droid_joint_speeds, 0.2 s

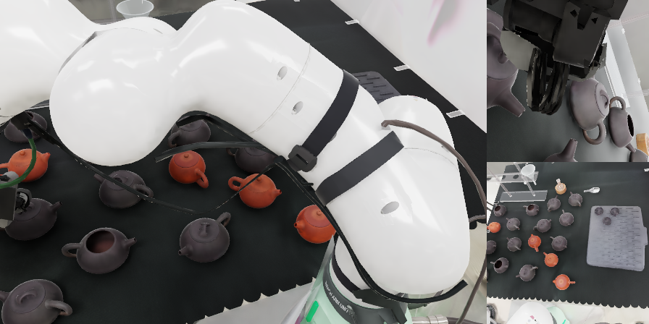R joints 58 58 19 -64 -49 65 2, 400 509 119, 53 -53 -67, 72 70 1, 67, tips -11 -84 261, -13 10 267, -38 -48 187, -55 -49 184, -73 -50 175. Camera -247 307 724, 66 -27 -70, -35 -94 4

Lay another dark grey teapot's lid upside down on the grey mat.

[0.23, 0.40, -0.21, 0.26, -0.10, -0.15, 0.15, 0.24, 0.000, 0.000, 0.000, 0.000, 0.000, 0.000, 0.000, 0.000, 0.000, 0.000, 0.000, 0.000, 0.000, 0.000, 0.000]
